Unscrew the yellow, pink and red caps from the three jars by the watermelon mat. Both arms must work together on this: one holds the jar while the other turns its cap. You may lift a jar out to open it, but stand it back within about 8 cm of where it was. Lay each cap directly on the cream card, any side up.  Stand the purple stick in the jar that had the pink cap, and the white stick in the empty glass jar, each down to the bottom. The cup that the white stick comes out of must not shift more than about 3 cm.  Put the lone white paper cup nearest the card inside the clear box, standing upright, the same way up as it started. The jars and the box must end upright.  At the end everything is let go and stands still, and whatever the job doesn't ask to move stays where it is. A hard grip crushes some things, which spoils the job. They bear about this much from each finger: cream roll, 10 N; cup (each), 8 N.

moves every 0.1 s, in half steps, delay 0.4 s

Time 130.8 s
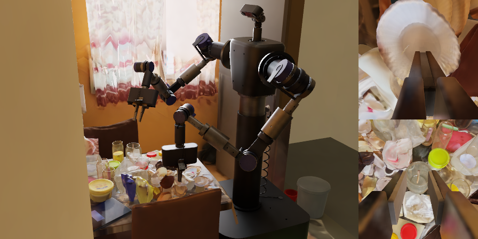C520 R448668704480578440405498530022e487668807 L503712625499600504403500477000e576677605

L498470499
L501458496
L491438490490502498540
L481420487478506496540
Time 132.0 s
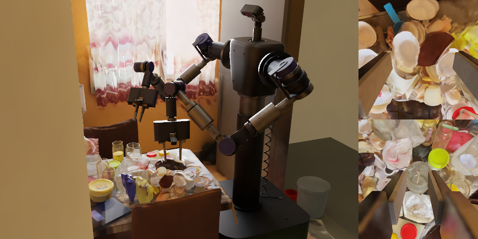C520 R448668704480578440405498530022e487668807 L496684621503598479401500483060e554662610

hold
hold
hold
hold
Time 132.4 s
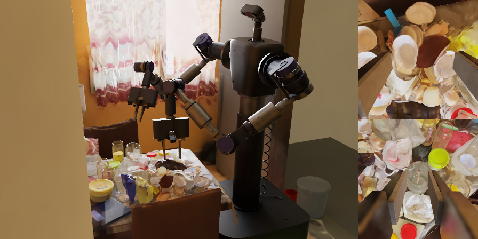C520 R448668704480578440405498530022e487668807 L495682621503597477401500483060e552660610

hold
hold
hold
hold
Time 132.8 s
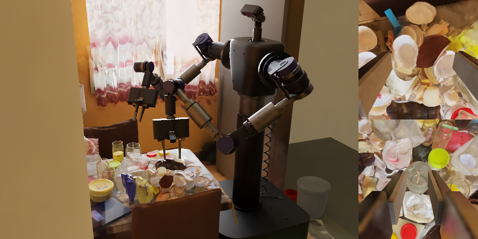C520 R448668704480578440405498530022e487668807 L495682621504597477401500483060e552660610

hold
hold
hold
hold
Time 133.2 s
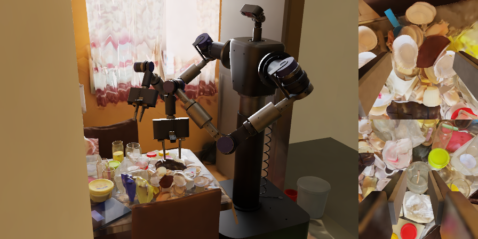C520 R448668704480578440405498530022e487668807 L495682621504597477401500483060e552660610

done
